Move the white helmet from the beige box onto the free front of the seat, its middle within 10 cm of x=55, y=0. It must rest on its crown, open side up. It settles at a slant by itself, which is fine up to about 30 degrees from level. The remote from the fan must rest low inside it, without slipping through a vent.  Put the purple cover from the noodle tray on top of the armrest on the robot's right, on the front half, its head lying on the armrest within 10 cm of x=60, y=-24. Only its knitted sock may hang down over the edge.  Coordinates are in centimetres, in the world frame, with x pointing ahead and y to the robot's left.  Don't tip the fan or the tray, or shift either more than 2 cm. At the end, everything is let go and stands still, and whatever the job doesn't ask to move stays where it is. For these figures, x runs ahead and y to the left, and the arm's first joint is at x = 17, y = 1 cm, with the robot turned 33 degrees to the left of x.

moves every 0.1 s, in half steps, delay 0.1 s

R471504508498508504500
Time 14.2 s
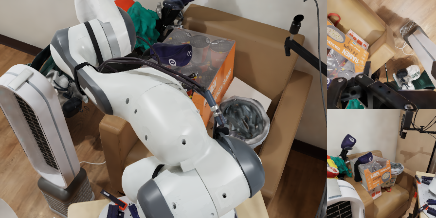C551 R460707440500599512405504469088e513644325

R442508519497516505500
R442508519497516505500
R428508525495520506492
R418506531493524510492
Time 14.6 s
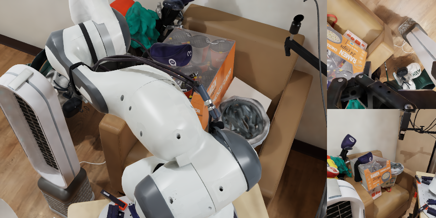C551 R455708441499599512403503474087e512642327

R404506538492528512494
R422504533494522508500
R420504537494522508495
R415504537493526510495
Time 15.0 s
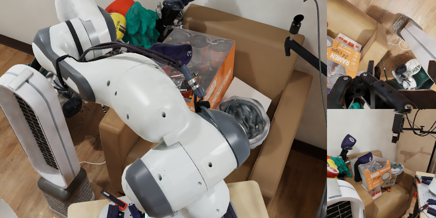C551 R444710444497599510401498485080e508638335

R403504540494528513495
R422502533495524511500
R417504533495524511496
R414504536495526511500
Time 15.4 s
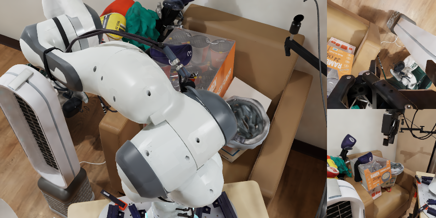C551 R433712448494599510400494496074e503635342

R404506538494528513500
R420504532495522511500
R417504533495524511495
R412504535497526512495
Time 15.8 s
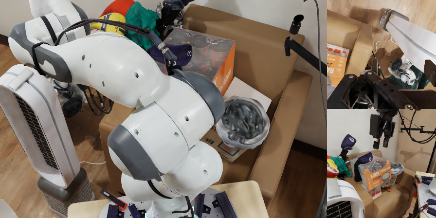C551 R422714452490599510401490508070e499633350

R402504537496530513500
R419504530497522512500
R417504533495524511495
R415506537497526510495
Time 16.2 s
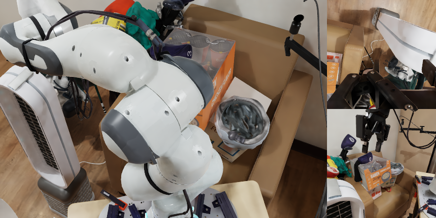C551 R410715455486598510403484520065e496632358

R407506541499528511500
R424504537498522508500
R424506537498522508500
R431504537499520506500
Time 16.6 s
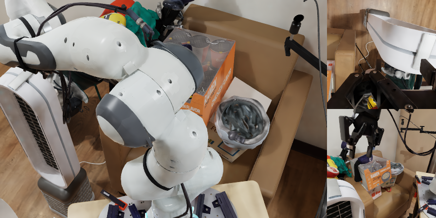C551 R399717458482598512407480531060e492632367

R433502537501520507500
R438502532501518507500
R446500529499516506500
R462498524500512504500
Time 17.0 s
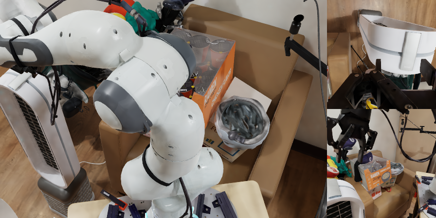C551 R390718462480597514411476539060e490632374

R467496522501510503494
R472496520501508503494
R473496518501508503495
R474496516501508503500
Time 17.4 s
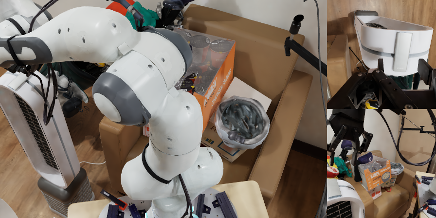C551 R386719463479597514413475543054e489633378

R474496516501508503500
R472496516501508503500
R477496515501506503500
R480496513
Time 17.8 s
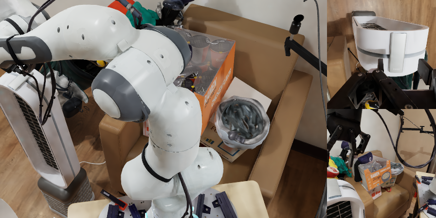C551 R383719465479597515415474546054e488633381

R486496511
R489494508
R492494507
R492494507
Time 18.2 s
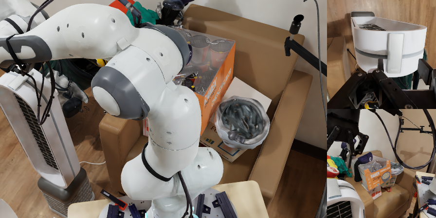C551 R382719465478596515416474547054e488633382

R493496505
R494498504
R496500503
hold
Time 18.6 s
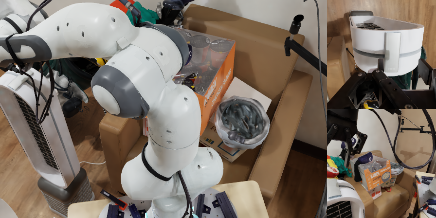C551 R381719466478596516416473547054e488634383

hold
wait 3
R503520504498500499500
R502540510496500498500
R502560514494500499500
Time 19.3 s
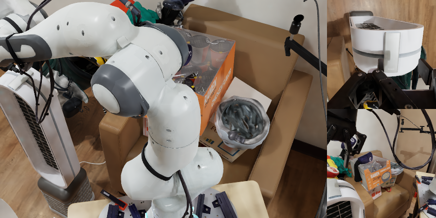C551 R381719466478596515416473547054e488634384

R498570517494500499500
R498560517
R497554514
R497544510497500501500
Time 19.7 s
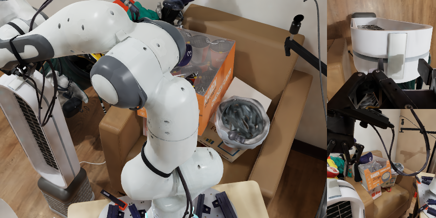C551 R381728468479597512415476548054e487636390

R497536507
R497530505
R500520504
R500518504
